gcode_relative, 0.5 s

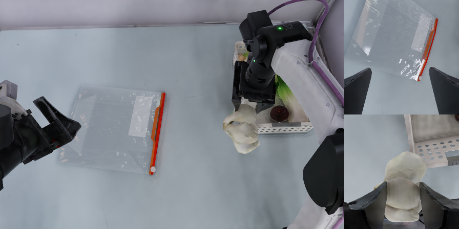R 343 -229 150, 14 -3 -99, -19 -98 0, 45. L 265 215 202, 76 -17 -62, 19 -86 47, 84. Camera -8 -25 809, 45 -2 -89, -4 -100 0

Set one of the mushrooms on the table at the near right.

T1 G91 G1 X-74.9 Y64.6 Z-45.5 A0.7 B3.1 C6.1 S40.2
